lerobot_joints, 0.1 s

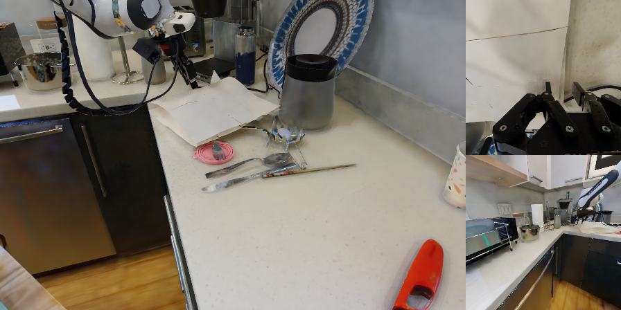R joints 14 30 -10 -93 -8 141 35, 759 42 67, 31 -14 -94, 41 91 0, 40. Camera 71 -605 411, 68 48 -56, 57 -82 -1
{"j1.pos": 13.7, "j2.pos": 30.0, "j3.pos": -9.9, "j4.pos": -93.3, "j5.pos": -8.2, "j6.pos": 141.4, "j7.pos": 35.2, "grip.pos": 46}

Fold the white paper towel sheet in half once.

{"j1.pos": 13.6, "j2.pos": 29.5, "j3.pos": -9.8, "j4.pos": -93.4, "j5.pos": -8.1, "j6.pos": 140.8, "j7.pos": 35.0, "grip.pos": 45}
